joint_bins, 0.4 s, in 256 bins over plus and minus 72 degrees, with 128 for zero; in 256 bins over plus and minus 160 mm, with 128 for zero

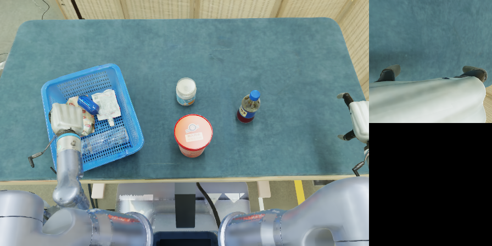R joints 3 -66 3 -91 -83 85 -24, 325 -456 174, 45 12 -88, 89 6 46, 104, tips -5 74 138, -12 162 141, -21 84 90, -36 87 74, -51 84 64. L joints 12 -106 -36 -121 56 68 126, 314 357 109, 8 25 -96, 99 5 9, 62, tips 12 86 128, 30 138 148, 29 83 90, 42 89 75, 56 85 62. Camera -17 8 841, 43 -1 -90, 0 -100 1

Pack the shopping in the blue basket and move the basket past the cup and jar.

128 128 128 128 128 128 128 255 128 128 128 128 128 128 128 128 128 128 128 128 128 128 128 121 109 131 136 131 154 138 148 128 128 128 128 128 128 128 128 128 128 128 128 128 128 128
